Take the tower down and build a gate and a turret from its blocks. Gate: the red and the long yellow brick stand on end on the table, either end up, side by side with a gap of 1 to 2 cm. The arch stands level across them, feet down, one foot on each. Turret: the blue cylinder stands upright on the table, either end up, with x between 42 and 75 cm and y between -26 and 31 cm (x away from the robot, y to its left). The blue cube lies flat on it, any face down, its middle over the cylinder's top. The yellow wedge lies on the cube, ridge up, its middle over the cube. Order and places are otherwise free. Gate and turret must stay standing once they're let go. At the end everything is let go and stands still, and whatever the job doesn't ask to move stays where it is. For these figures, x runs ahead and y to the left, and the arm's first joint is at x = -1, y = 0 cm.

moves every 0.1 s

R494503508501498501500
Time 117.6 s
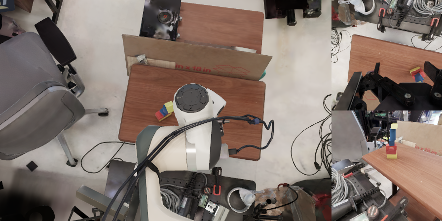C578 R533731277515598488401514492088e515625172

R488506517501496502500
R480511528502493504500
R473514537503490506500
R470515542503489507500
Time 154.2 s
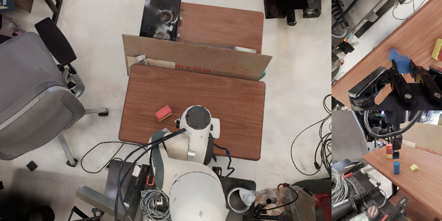C578 R530785286499600498433501574029e519635207

R505508499
R505509500
R505511501
R505512502
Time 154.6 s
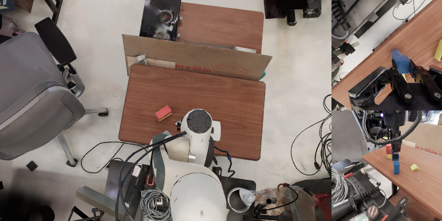C578 R530786284499600499433500574029e519635207

R505514503
R505514504
R505513505
R504512506
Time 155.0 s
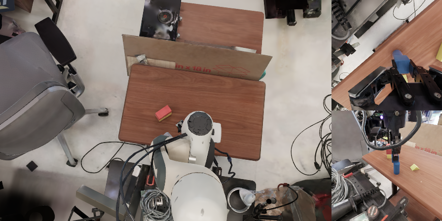C578 R531787283499600499433500574029e519635208

R504510506
R503509507
R503509507
R503509507
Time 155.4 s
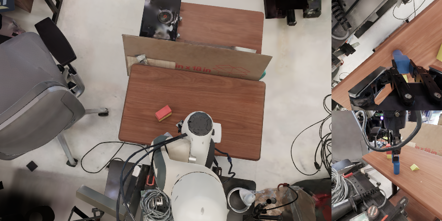C578 R531788283499600499433500575029e520635208

R503508506
R503507506
R502504505
R501501504
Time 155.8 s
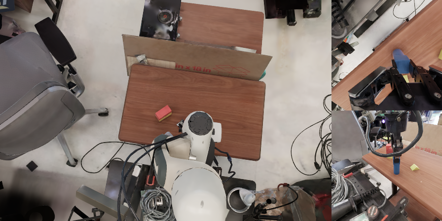C578 R532790284500600500433500575029e520637211

R500499503
R499498501
R498498499
R498498498
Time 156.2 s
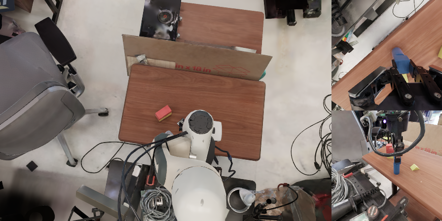C578 R532790285500600500434500575029e520637211

R498498498
R498498498
R499498498
R499498498
R500498498
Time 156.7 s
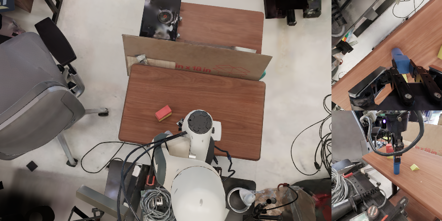C578 R532790285500600500433500574029e519637211

R500498498
R500498498
R499498498
R499498498
R499498498
R499498498
R500498499
R500498499500499500540
R500498499500499500540
R500498499500499500540
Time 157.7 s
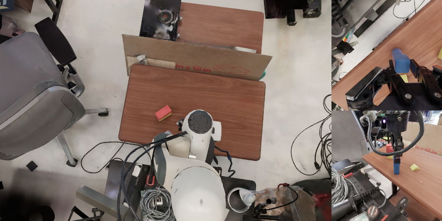C578 R532790285500600499433500575046e519637211

R500498499500499500540
R500499499500499500536
R500500499500499500522
R500501499500500500509
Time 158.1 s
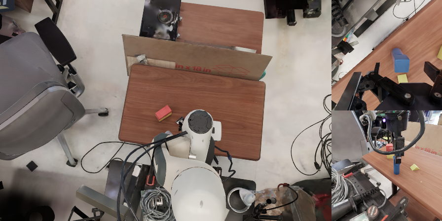C578 R532790285500600499433500574088e519637210

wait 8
R500500501
R500499501
R500498501
R501490502
R502481503
R509486513500497500500
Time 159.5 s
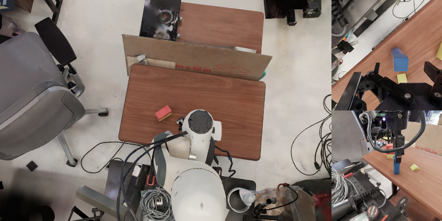C578 R532788285499600500433500574088e520636210

R517493522500495500500
R524508530499493499500
R528521535499492499500
R528534537498492499500
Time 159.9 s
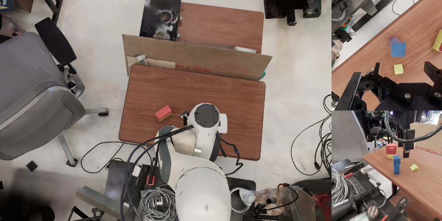C578 R537785292500600502429499570088e521637211

R526544537497491500500
R522548535497492500500
R517546532498493501500
R513541528499494501500
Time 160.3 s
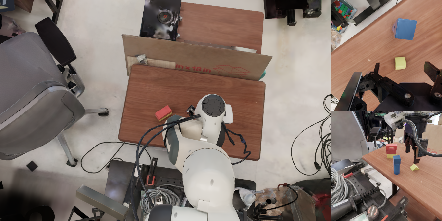C578 R543794299501600500424501564088e524644221

R508532523499495501500
R505528519500497501500
R503526515
R502525512
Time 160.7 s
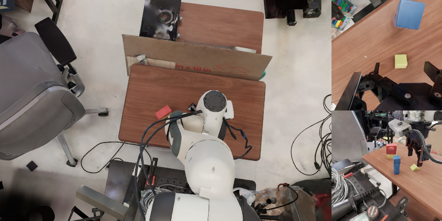C578 R545799302501600499422501562088e525649226

R502525511
R503524510
R503524511
R502524511
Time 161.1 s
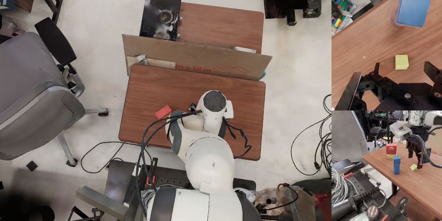C578 R546802303501600499422501562088e525651228

R502523510
R501520509
R501517509
R500515508
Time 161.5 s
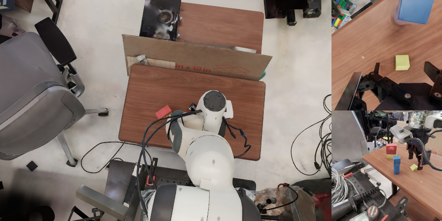C578 R546804303501600499422501562088e526653229

R500514508
R500514507
R501513506
R501510505
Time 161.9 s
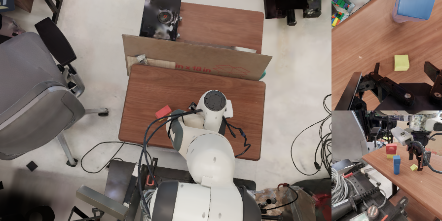C578 R546807305500600500421500562088e527654231

R501506503
R500501502
R499498500
R499496499
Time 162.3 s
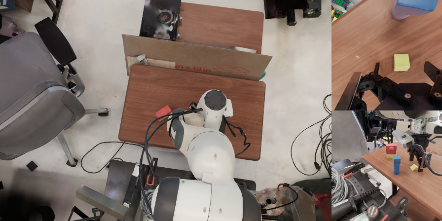C578 R546809306500600500421500562088e527656232

R499496498
R499496498
R499496498
R499496498
R499496498
R499496498
R499496498
R499497498
R499498497
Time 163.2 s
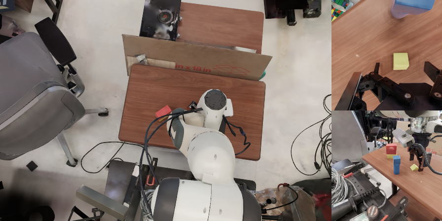C578 R546808306500600500421500562088e527656232

R499499496
R499499496
R499500497
R499500498
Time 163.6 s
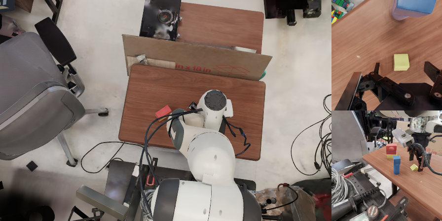C578 R546808305500600500421500562088e527655231

hold
hold
hold
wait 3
R501500500500499500460
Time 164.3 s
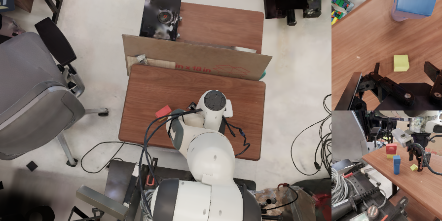C578 R546808305500600500421500562088e527655231

R501500500500499500460
R501500500500499500460
R501500500500499500460
R501500500500499500460
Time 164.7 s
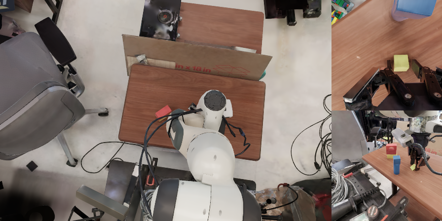C578 R546808305500600500421500561047e527655231

R501500500500500500460
R501500500500500500467
R501500500500500500472
R501500500500500500472
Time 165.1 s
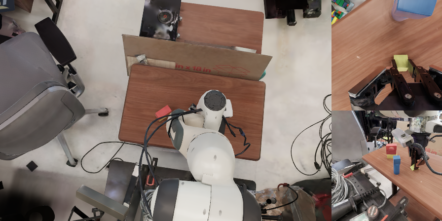C578 R546808305500600500421500561029e527655231

R501500500500500500472
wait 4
R501490499
R500479499
R495461492500502500490
R490447484500504500490
R484437474500506499490
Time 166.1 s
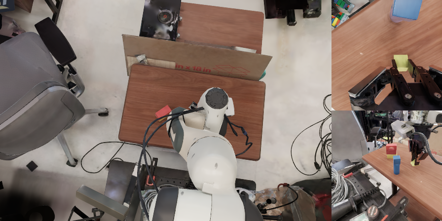C578 R545798305499600500422499562029e526649226

R479434467500508499490
R475435461500509499490
R473437458500509499490
R474449458500508498490
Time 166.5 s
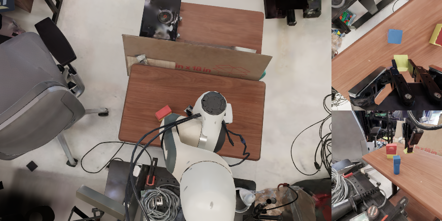C578 R538780295498600500426499568029e522637210

R476460459500508498490
R483486468500507497490
R489505477500506497490
R495518486500505497490
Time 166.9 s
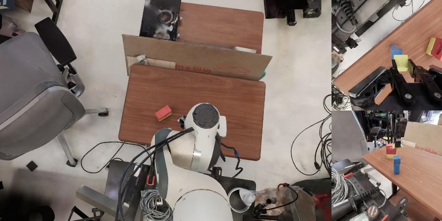C578 R531774285498600498431500572029e520631198

R499518496501503497490
R501518503502502497490
R502518508502502497490
R503519510502502497490
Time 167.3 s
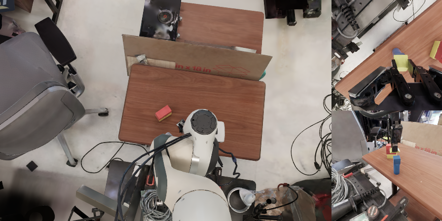C578 R531777282498600499432500573029e520631198

R502520510501501497490
R502520511
R502520511
R502519512502501498490
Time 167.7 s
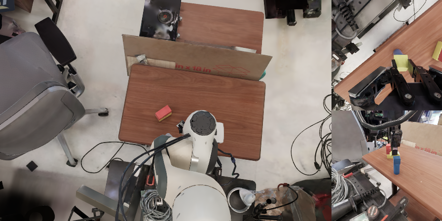C578 R531780282498600498432500573029e520632201

R502517512502501498490
R501514512
R501511511
R501509511
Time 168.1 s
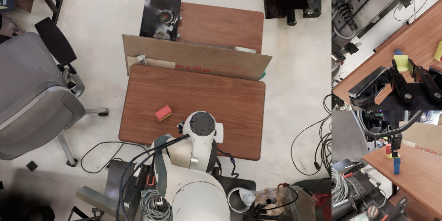C578 R531782282499600498432500573029e520633203

R501508512
R501508512
R501508510
R500506508
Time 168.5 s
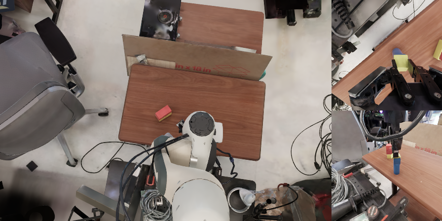C578 R531783283499600500432499574029e520633204

R501504506
R502501503
R502499501
R502498499
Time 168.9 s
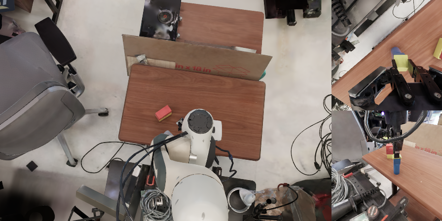C578 R531785285500600500432500574029e520634206

R501497498
R500498498
R499498498
R499498498
R499498498
R499498498
R499498498
R499498498
R500498498
R500498498
R500498498
R500498498
R500498498
R500498498
R500498498500500500540
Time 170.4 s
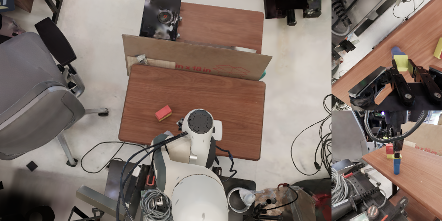C578 R531784285500600500432500574029e520634206

R500498498500500500540
R500498499500500500540
R500499499499500500540
R500500500499500500536
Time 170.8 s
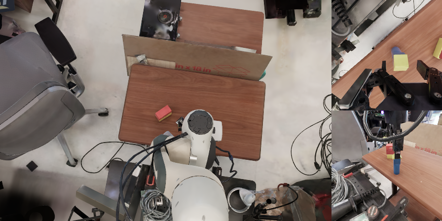C578 R531784284500600500432500574072e520634205

R500501500499500500523
R500501500500500500509
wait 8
R500500501
R500499501
R500498501
R500487501
R500476501
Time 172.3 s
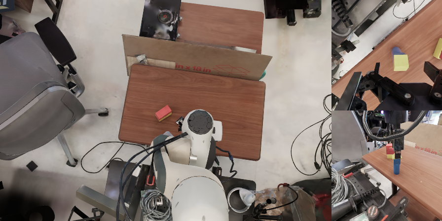C578 R531783284500600500432500574088e519634205

R492465508500502500500
R484457516500503500500
R474467525500504500500
R466481531500504500500
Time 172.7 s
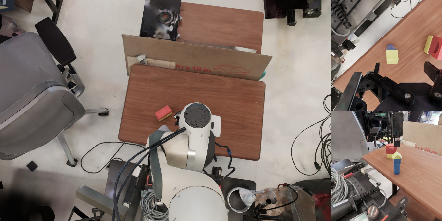C578 R527773288500600501435500576088e518631200

R463496533499504500500
R463510535499503500500
R465521538498503500500
R466529540498504500500
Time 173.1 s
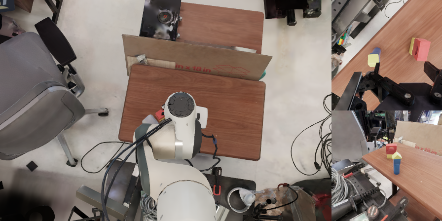C578 R517772296500600502438499579088e516633203

R468536539498504500500
R471538537498504500500
R475537533498503501500
R479533530
